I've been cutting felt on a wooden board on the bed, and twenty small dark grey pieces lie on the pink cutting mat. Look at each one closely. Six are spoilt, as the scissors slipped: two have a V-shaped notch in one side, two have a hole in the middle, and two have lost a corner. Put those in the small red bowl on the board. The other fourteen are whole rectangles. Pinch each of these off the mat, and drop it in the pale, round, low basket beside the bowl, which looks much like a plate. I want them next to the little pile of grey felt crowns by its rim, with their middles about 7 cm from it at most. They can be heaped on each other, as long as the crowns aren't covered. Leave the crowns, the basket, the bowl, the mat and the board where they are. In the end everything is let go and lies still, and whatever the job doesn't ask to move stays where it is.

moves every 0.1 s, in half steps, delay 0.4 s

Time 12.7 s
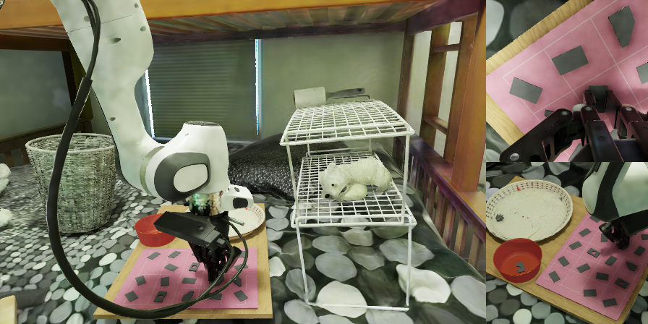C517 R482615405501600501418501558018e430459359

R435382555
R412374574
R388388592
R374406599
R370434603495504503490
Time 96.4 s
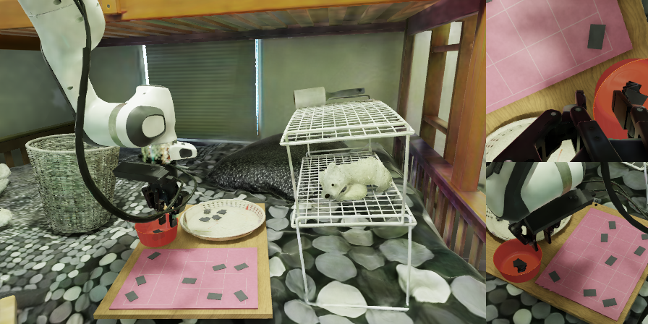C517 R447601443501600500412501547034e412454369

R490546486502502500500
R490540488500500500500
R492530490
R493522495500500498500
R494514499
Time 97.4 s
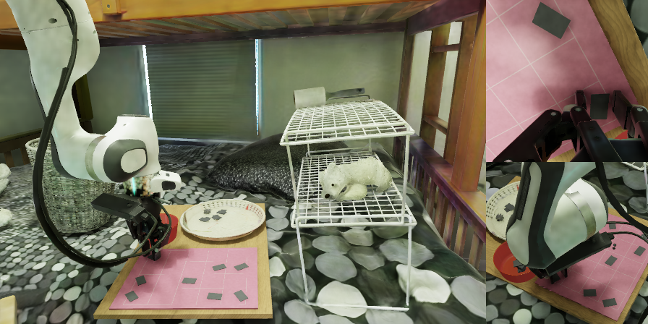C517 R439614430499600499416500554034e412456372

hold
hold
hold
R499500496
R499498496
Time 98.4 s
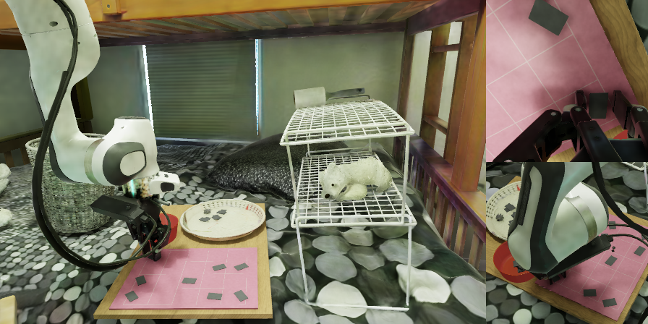C517 R439615431501600501415500553034e412456372

R499494496
R499494496498500502466
R498494498498500502466
R500494498498500502469
R500494498498500502479
R500478500498500502482
R502462500498500502482
R514430523498500502482
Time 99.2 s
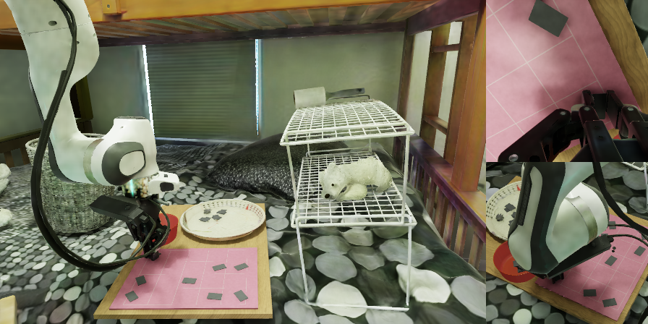C517 R439615431501600501415500553019e412456372

R525404543
R546402585
R563412623
R577444650
R582478667
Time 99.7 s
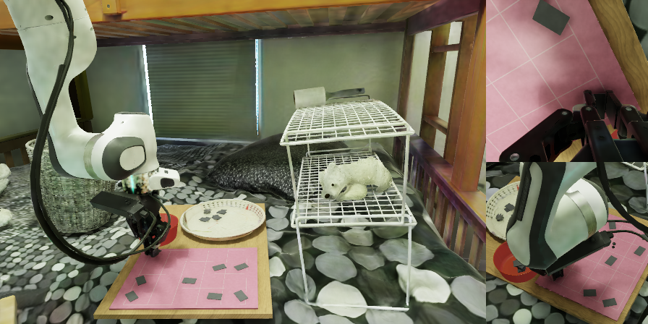C517 R440611431501600500416501553018e411455371

R585516674501500508490
R584548680501498508490
R572572663500498510490
R561586645498498510490
R541586611498498510490
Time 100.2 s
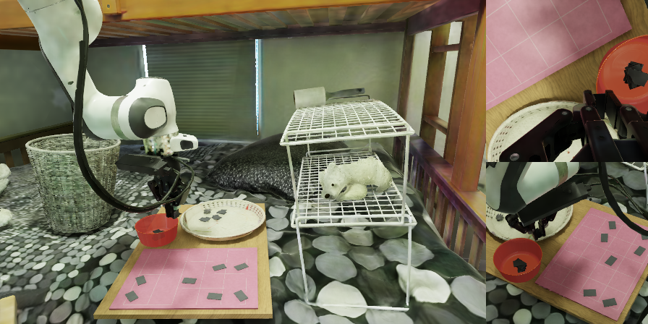C517 R453595451504600500416503554018e411455370

R523580585501496508490
R510562559501496508490
R500544543501496508490
R496526532501496506490
R493514525501496506490
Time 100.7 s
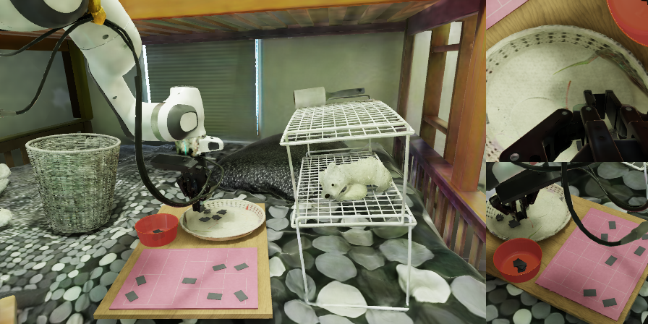C517 R466604472504600500416503555018e420471384

R490508521501496506490
R491508519501496506490
R491510517501496508490
R491510517501498508490
R491510517501498506490
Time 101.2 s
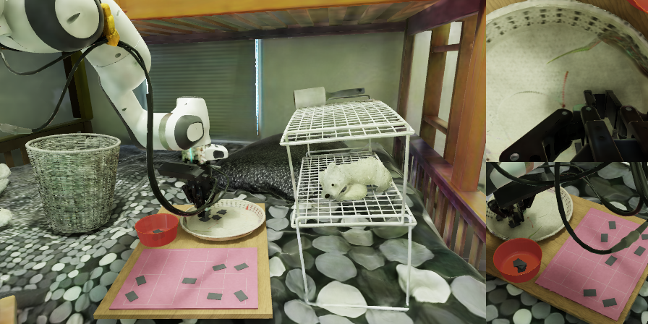C517 R467610476503600500416503555018e422478389

R494508513
R497506508
R497502504
hold
hold
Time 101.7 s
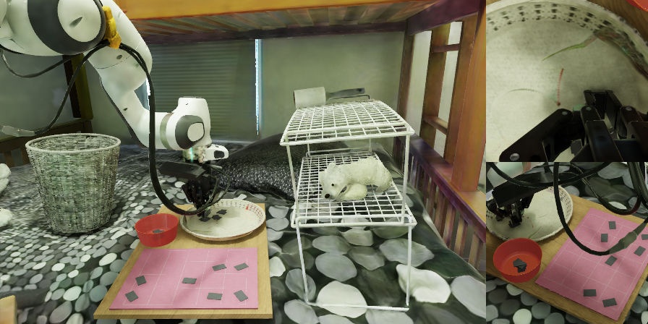C517 R466610478501600500416501553018e422480389

R500498498
R499498496
R499498496
R499498496
R499498496
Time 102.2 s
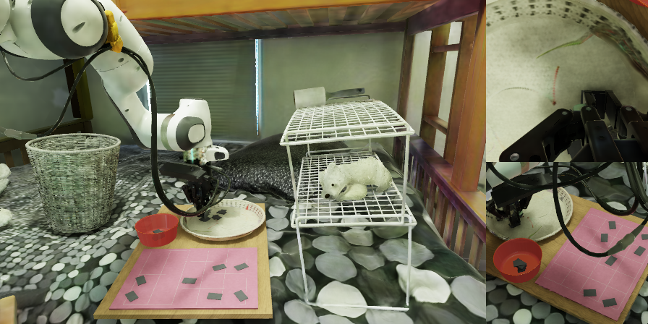C517 R466611479500600500415500553018e422481390

R499498496
R499498496
R499494496500500500518
R499488496500500500518
R507478481500506500518
R515468464500510500510
R532464426500520500500
R548462393498528500500
R560468358498532500500
R567472341500534498500
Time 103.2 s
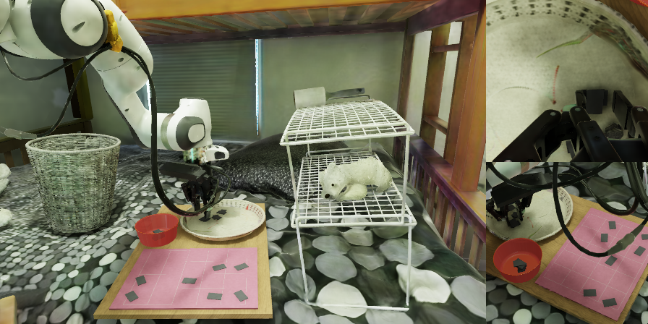C517 R466611479500600501416500554035e423480389

R569478334502536498500
R567484333505536497500
R567486339507536495500
R572488346510534492500
R569490366510532492500
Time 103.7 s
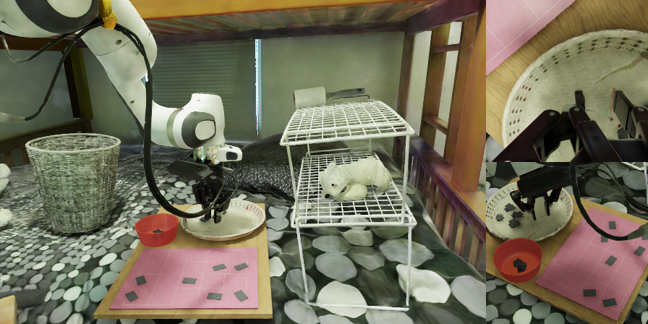C517 R477607460499600498425501566036e424472382

R566492382510532490500
R549500409510528492500
R535508427507524493500
R514522456505516497500
R502534476503510496500
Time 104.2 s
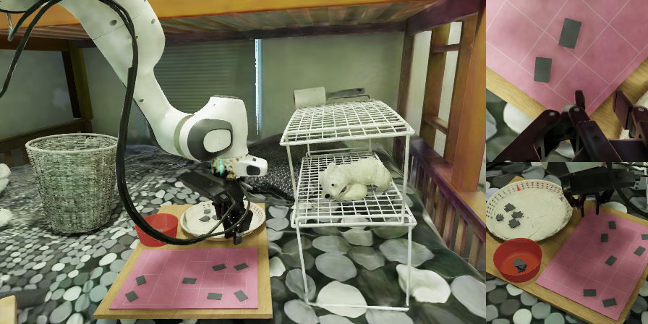C517 R492606431500600499442501581036e428464371

R496536489500506498500
R493538493
R497532495500504498500
R498528498
R502520502500502498500
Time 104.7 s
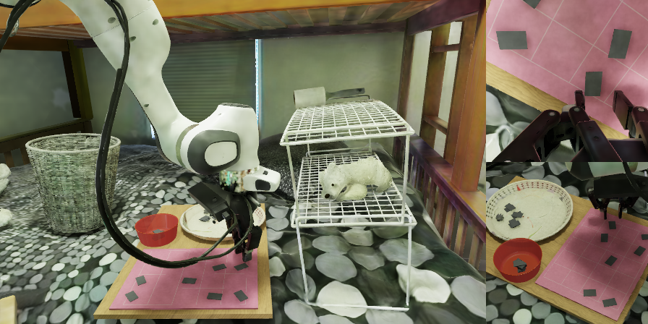C517 R497609419501600500451500587036e430463367

R504516503
R507510505
R507508507
R509506508
R509506508
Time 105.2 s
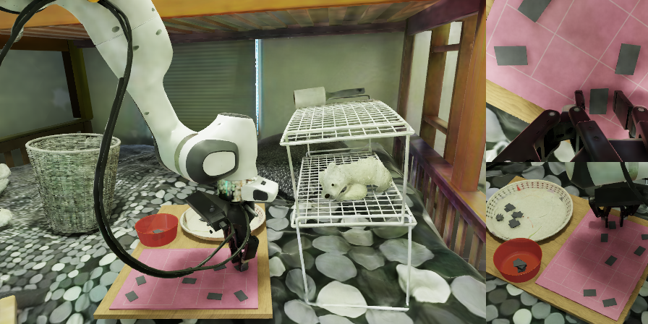C517 R495614417499600499452500588036e431465368

R509506508
R507506505
R503504505
R502502502
hold
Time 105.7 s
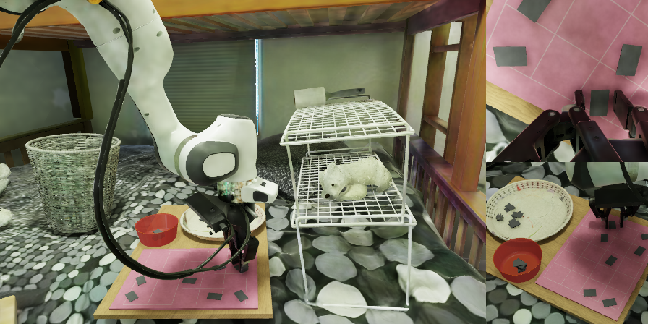C517 R495615417499600499452500588036e431466369

hold
hold
R502496500
R502494500
R500494500500500500464
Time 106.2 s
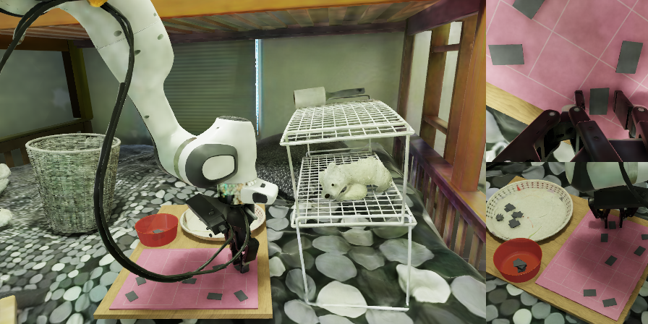C517 R495615418500600500452500588036e432466369

R500496498500500500464
R498496498500500500468
R498496498500500500478
R495482507500500500482
R493468515500500500482
R480454553500500502482
R468444586
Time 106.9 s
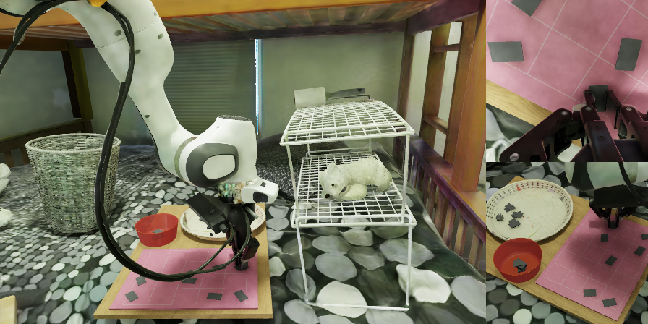C517 R496615418501600500453500588018e432466369

R451446625
R442452652
R440466666
R445482671494500501490
R451502670494500501490
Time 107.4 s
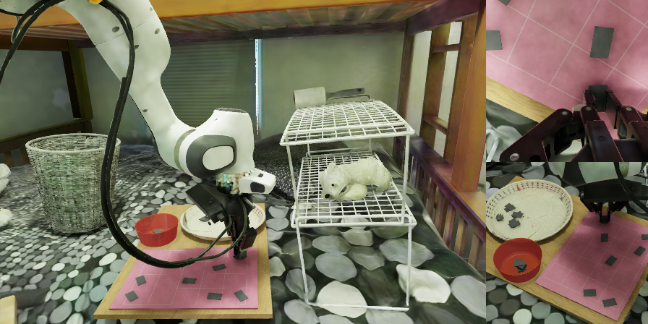C517 R494611427501600502453499588018e429466371

R457518671494500501490
R469530651492498501490
R478536634492498501490
R490540600492500501490
R499540575494500501490
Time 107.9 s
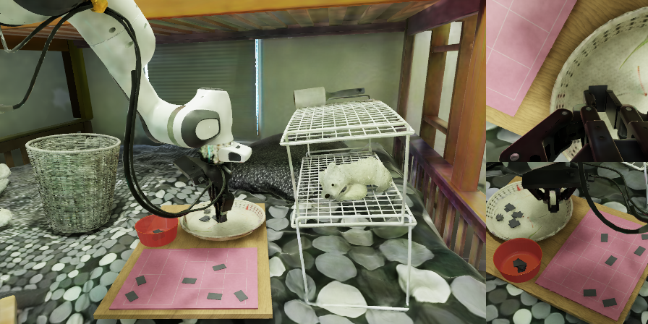C517 R481603459501600503453497588018e423470380

R507536542494500501490
R510530522494500499490
R511518508494498499490
R508510499494498501490
R505504497494498501490
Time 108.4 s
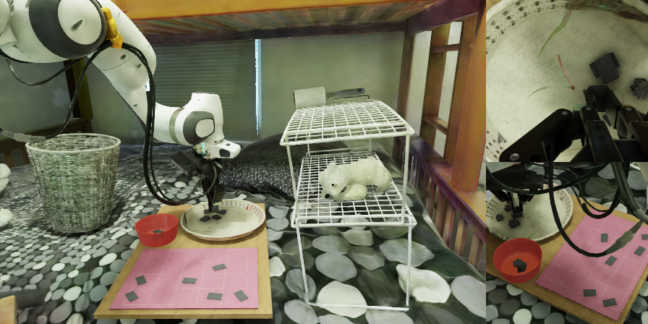C517 R475608482500600503453498588018e422483391

R503500494494498501490
R503500492494498501490
R502502490494498501490
R501502492
R503504494
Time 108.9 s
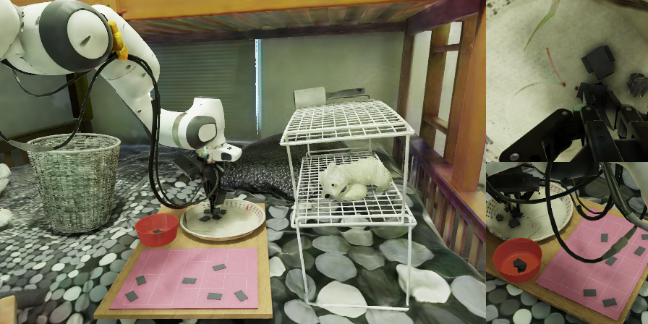C517 R476611485500600503453498588018e422487393

R502502498
hold
hold
hold
hold
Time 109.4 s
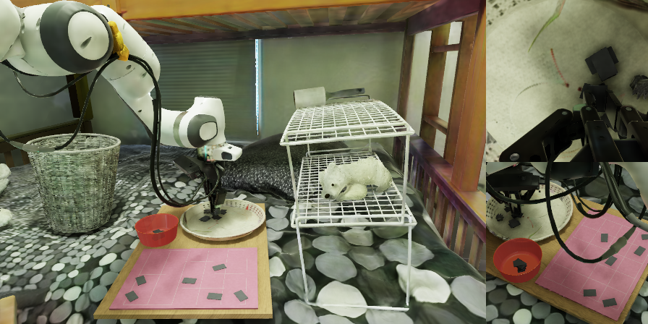C517 R476611483500600500452500588018e423488393

R498494500500500500518
R498490500500500500518
R501480482500502500518
R502472464500502500510
R506466424498504500500
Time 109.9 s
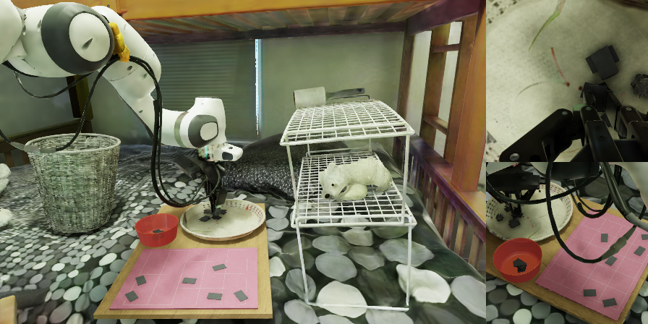C517 R476611484500600500453500588018e423488393

R506462385498504500500
R509464349500506500500
R509466325
R506472308502504498500
R503474301
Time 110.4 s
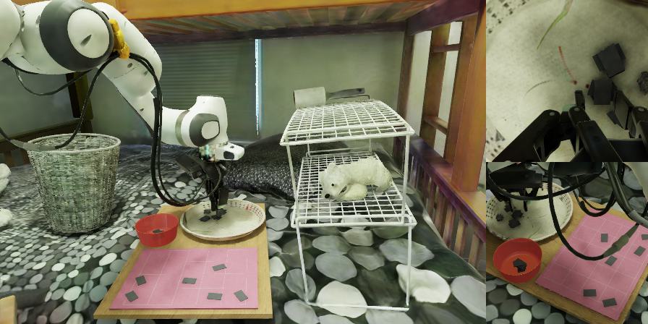C517 R478610480500600499454500589036e423485392

R502476307507504495500
R505478316509504494500
R507480335512504492500
R508482353512504492500
R501490380511504494500
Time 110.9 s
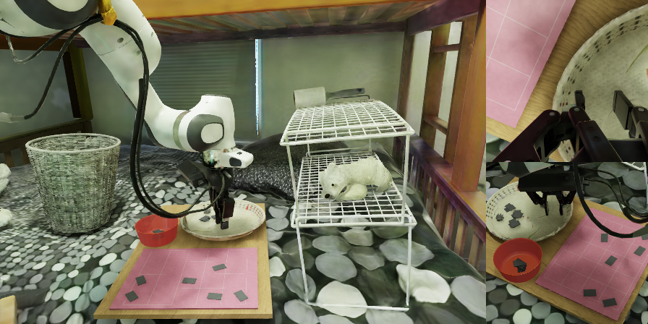C517 R483608453499600497458502591036e425471381

R495498404509504496500
R487514435506504499500
R483526456
R481526472504500501500
R484526479504500501500
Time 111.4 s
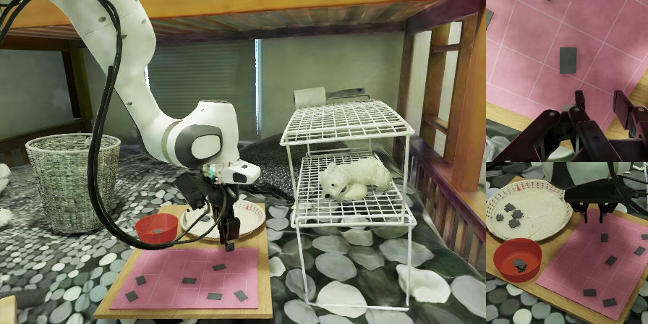C517 R487608427502600500461501592036e425462370

R487522483
R490518486504500501500
R492514488
R494510491
R497504493
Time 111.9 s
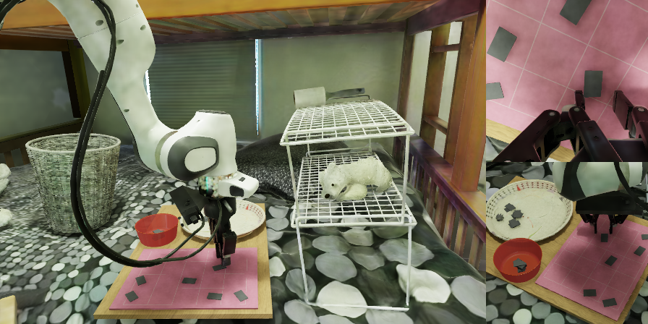C517 R485613420501600498462502593036e426462369

R499502494
R499500494506500499500
R499500494506500499500
R499500494506500499500
R499500494
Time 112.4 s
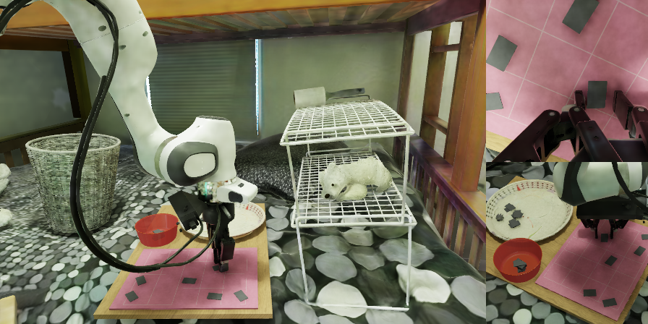C517 R484615419499600497462502592036e427463370

R499498492
R499498492
R497498491
R497498491
R497498491
R497498493
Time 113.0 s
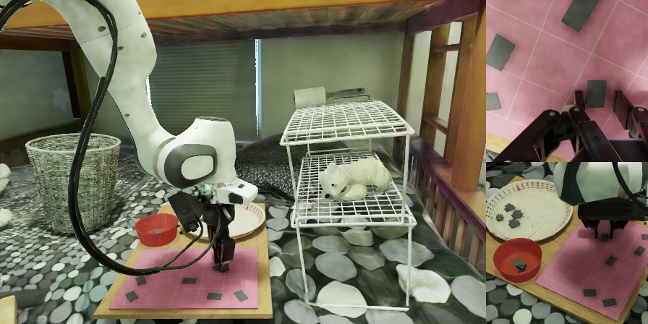C517 R484615419500600500462500592036e427463370

R499498494
R499498496
hold
hold
hold
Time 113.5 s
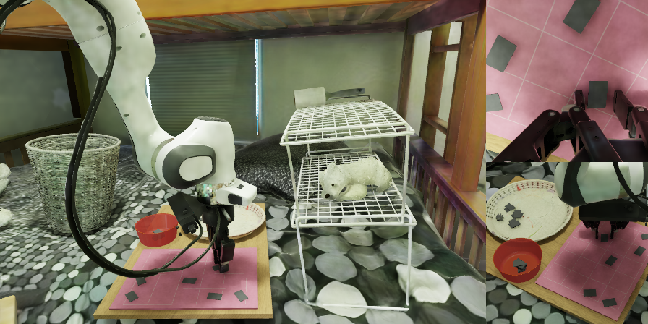C517 R484615419500600501462500592036e427463370

hold
R500494502
R500494502498500500464
R500494502498500500464
R498494502498500500467
R497496506498500500478
R495482515500500500482
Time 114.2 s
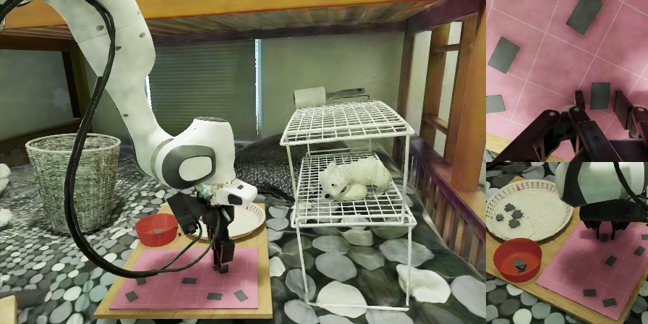C517 R484615418500600500462500592034e427463369

R496470524500500500482
R496458558498500500482
R494448588
R497450631
R500458658
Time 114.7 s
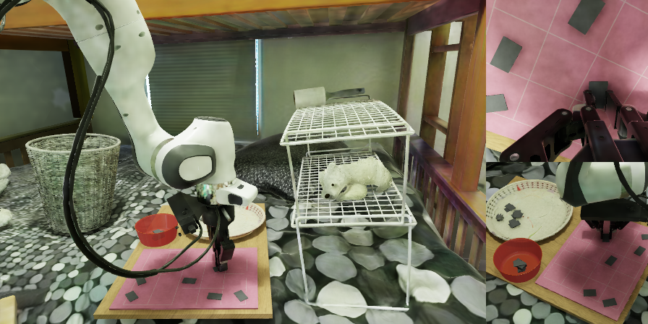C517 R484615418500600500462500592018e426462370

R503472673
R509490678
R514508681
R518522684494504497490
R519532686494504497490
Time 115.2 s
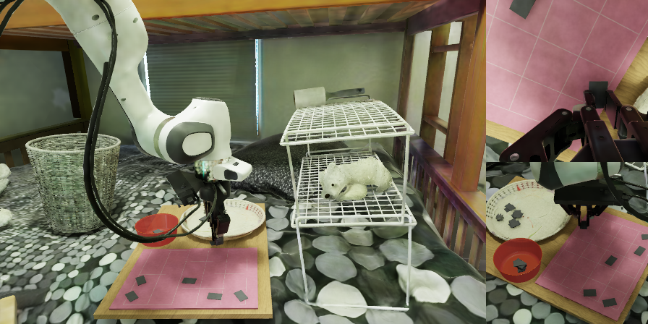C517 R481606436500600502461498592018e422462373

R519536688494502497490
R520542670494502497490
R521546654495504495490
R523550620495504495490
R524550594497504495490
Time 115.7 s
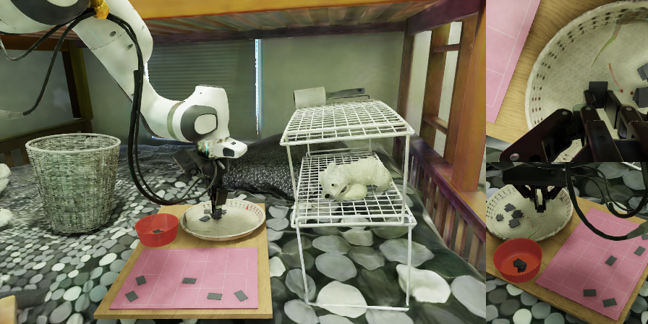C517 R478602467499600502461498592018e421473384

R524546561497504495490
R523538541497504495490
R520528524497504495490
R515518517497504495490
R514514511497504495490
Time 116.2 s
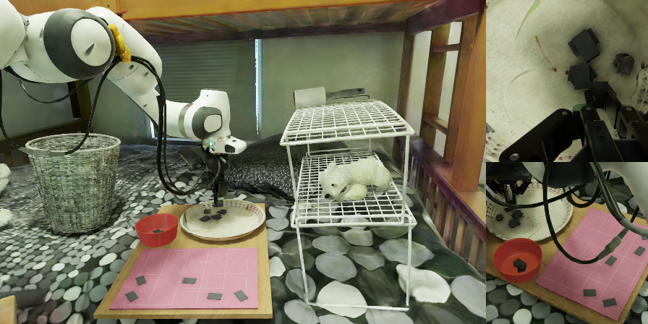C517 R478607489498600501461498592018e423491395

R513512506494504497490
R511512504494504497490
R511512504494504497490
R511512506
R507508507
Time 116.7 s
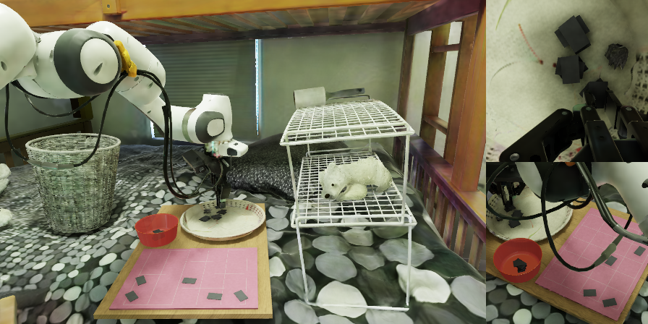C517 R479610493499600502461498592018e424498397

R505502507
R501498504
R500494502
R498494500
R496496499
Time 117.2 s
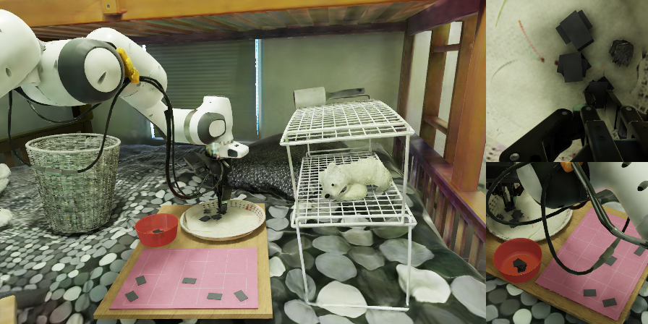C517 R481612493500600499462501593018e424501398

R496498497
R496500497
R497500495
R499500496
R499500496
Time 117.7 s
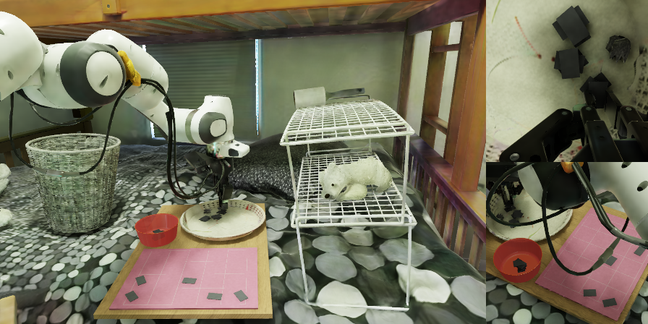C517 R481611494500600499462501593018e424502398

R499500496
R499494496500500500518
R499490496500500500518
R494478479500504500518
R491466460500508500510
R485460416500516500500
R481458381502524498500
R474464337502528498500
R464468307502532498500
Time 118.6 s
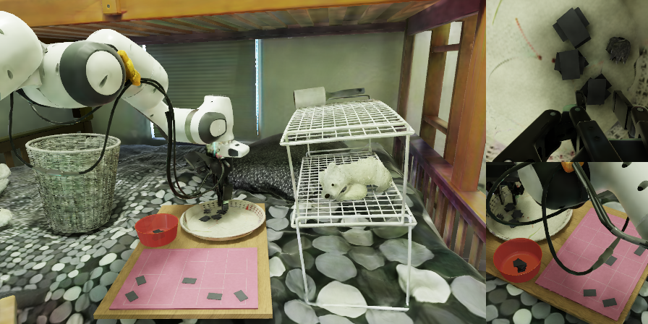C517 R481611493500600499463501593035e424500397

R455472287504534501500
R445478275504534501500
R439484272504536503500
R442482278506536501500
R452478294509536497500
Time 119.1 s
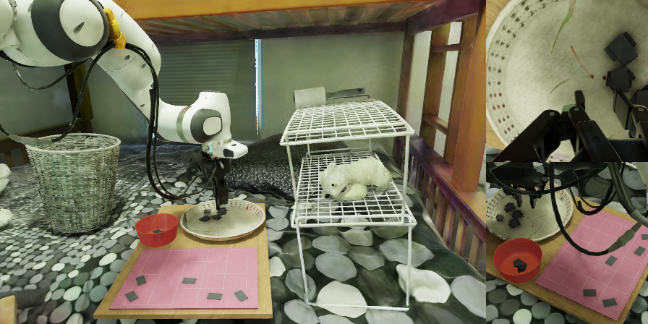C517 R480607474501600498475502597036e422481390

R462476304513536494500
R472478328516536493500
R478480350516536493500
R483490381513534494500
R486498406511532494500
